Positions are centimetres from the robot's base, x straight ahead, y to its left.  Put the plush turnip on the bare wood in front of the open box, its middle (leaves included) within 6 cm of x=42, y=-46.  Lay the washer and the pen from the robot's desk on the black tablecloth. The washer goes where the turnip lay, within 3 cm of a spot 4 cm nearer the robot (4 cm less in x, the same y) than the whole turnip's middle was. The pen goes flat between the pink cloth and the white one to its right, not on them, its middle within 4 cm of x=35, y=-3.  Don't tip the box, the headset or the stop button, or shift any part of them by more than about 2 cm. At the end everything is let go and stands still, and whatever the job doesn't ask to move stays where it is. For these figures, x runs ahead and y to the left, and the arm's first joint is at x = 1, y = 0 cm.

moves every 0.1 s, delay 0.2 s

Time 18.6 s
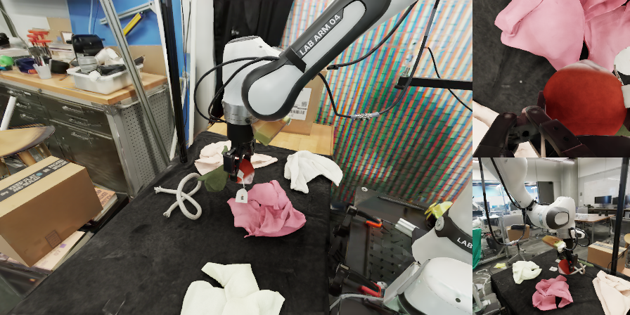C534 R508605383502600499450500413068e597473346

R528497522502511502490
R529497523501511502490
R532497527501512501490
R526497522501510501490
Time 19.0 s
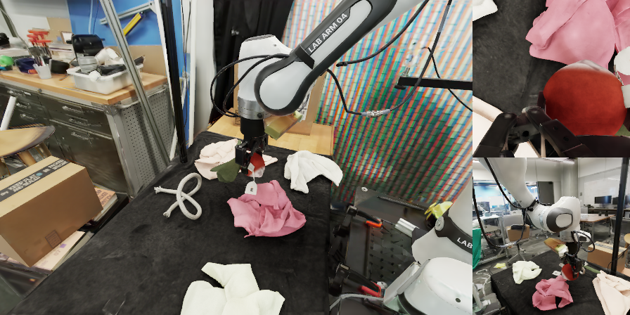C534 R516606391501600499443500417068e600471347

R526497523501510502490
R528498524501511502490
R532498528502512502490
R525498523502510502490
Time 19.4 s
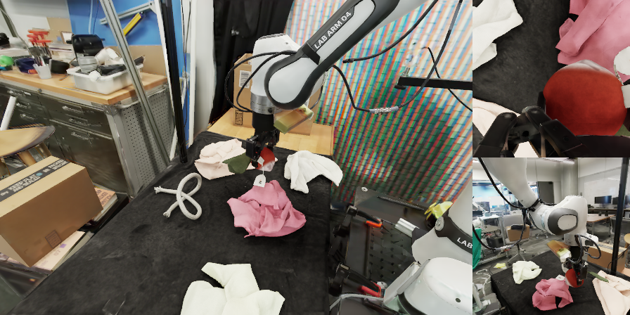C534 R525606400502600499435500424068e603470349

R526497523502510502490
R527497524501510501490
R531497528501512501490
R525497522501510501490
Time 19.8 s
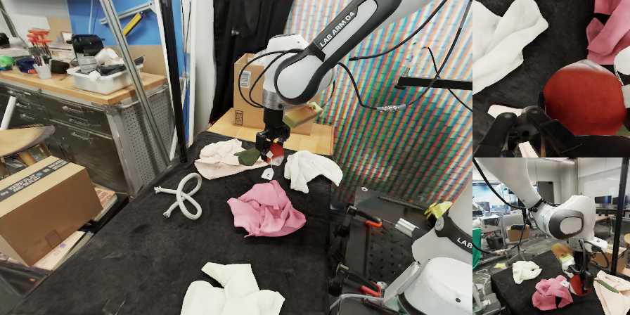C534 R533606407501600499429500430068e606470350

R526498523501510501490
R527498524501510502490
R530498528501511502490
R524498523502509501490
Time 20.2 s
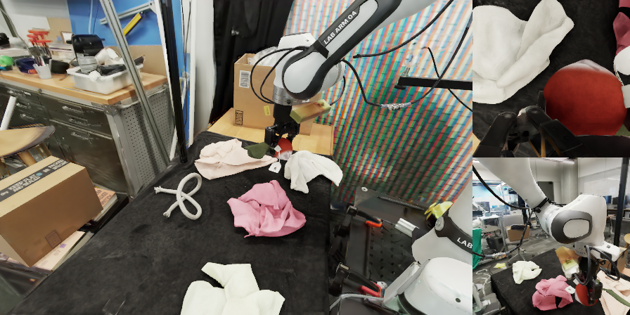C534 R542606416501600499421500438068e608469351

R525497524502509501490
R526498525502509501490
R530498529502510501490
R524498524502509501490
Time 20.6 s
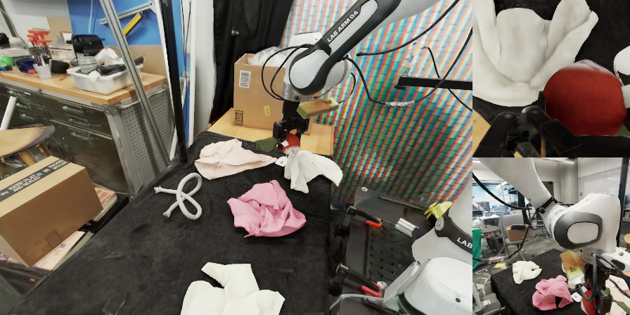C534 R550606424501600499416501446068e610469353

R525499526501509501490
R525499528501509502490
R529499533501510501490
R522499528502508501490
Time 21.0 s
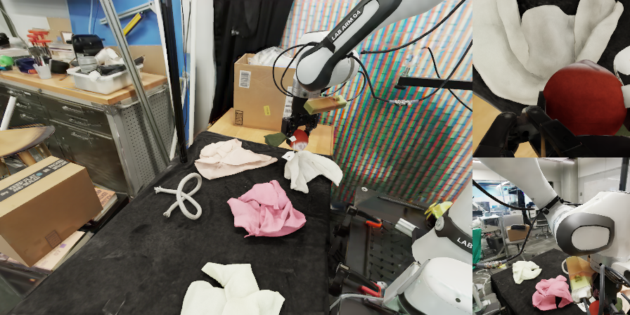C534 R559605432501600499411500455068e612469355

R523501530502508500490
R523502532501508500490
R527503537501510500490
R522504532501508500490
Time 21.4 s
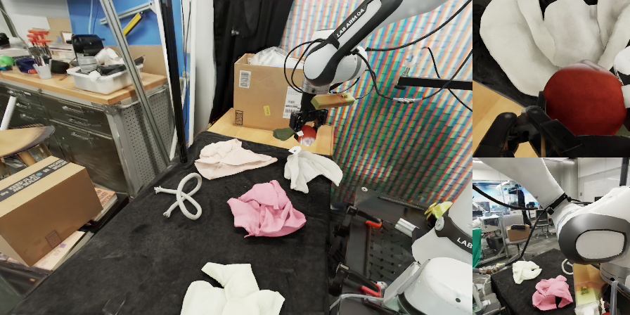C534 R568604439500600499407500464068e613469356

R524505533501507499490
R524505534500508499490
R528506538500509499490
R522505532500507499490
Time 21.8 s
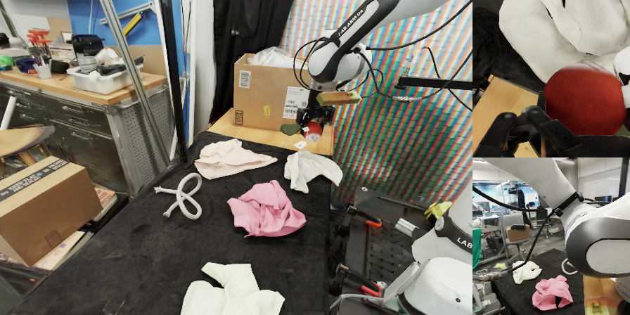C534 R576605448499600500404499473068e613471360

R524506533500504499490
R524507534
R528508537
R523507531
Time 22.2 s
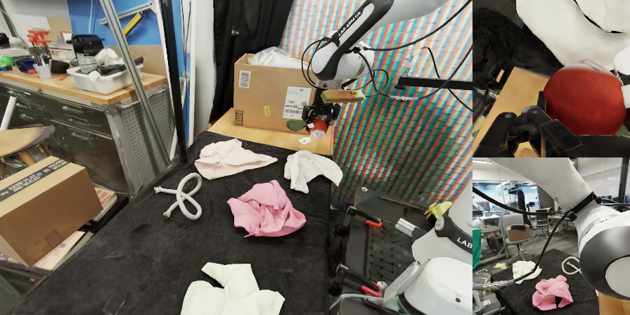C534 R583606457499600501402499480068e612473364

R524510532
R524511534
R527513538
R521512531
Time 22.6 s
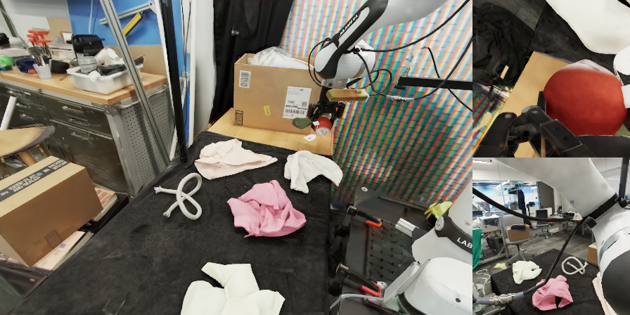C534 R591607465499600501402499480068e611475369

R519521529
R516530527
R515536527
R511530523
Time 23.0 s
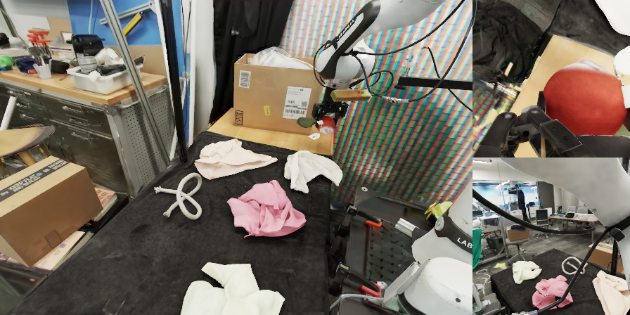C534 R598611473499600501402499480068e610480375

R506531520
R502529516
R499528514
R500526513
